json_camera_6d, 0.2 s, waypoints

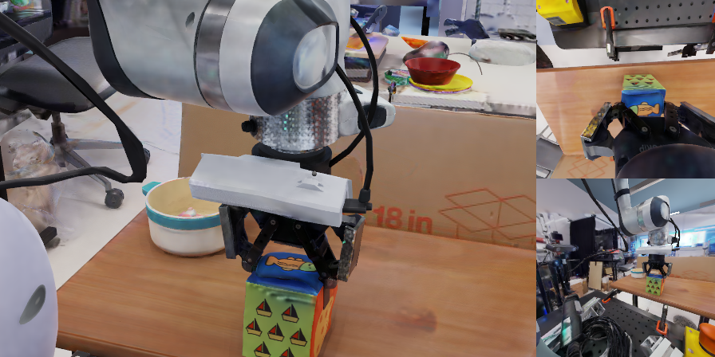R 23 118 726, 0 91 41, -94 -15 32, 67. Camera 467, 0 -91 -42
{"arm": {"position": [0.023, 0.118, 0.726], "rotation": [-0.349, 0.387, -0.853, -0.937, -0.146, 0.317], "gripper": 0.067}}

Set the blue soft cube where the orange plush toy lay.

{"arm": {"position": [0.034, 0.086, 0.732], "rotation": [-0.349, 0.397, -0.849, -0.937, -0.151, 0.315], "gripper": 0.026}}
